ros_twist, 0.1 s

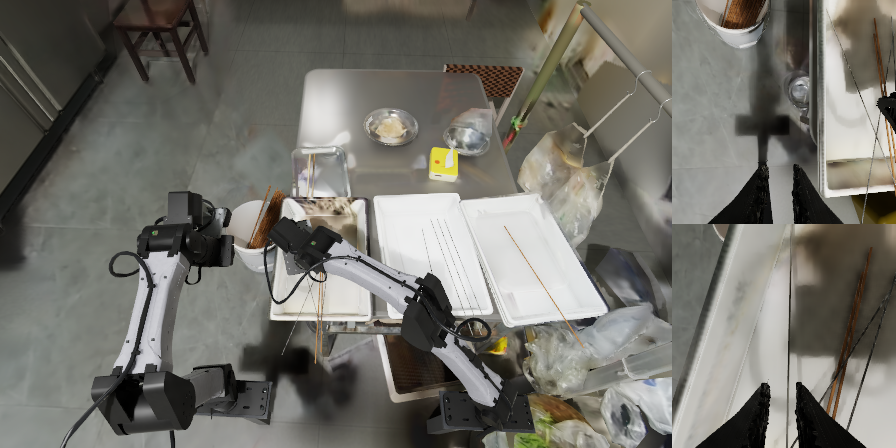R 330 151 104, 40 19 -90, 32 -94 -6, 19. L 281 315 215, 40 -14 -90, -2 -99 15, 18. Camera -105 41 951, 55 3 -84, 5 -100 0

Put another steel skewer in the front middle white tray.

right_twist: {linear: {x: -0.004, y: -0.001, z: -0.086}, angular: {x: -0.12, y: 0.08, z: 0.02}}
right_gripper: {position: 0.019}
left_twist: {linear: {x: 0.000, y: 0.000, z: 0.000}, angular: {x: 0.00, y: 0.00, z: 0.00}}
left_gripper: {position: 0.017}
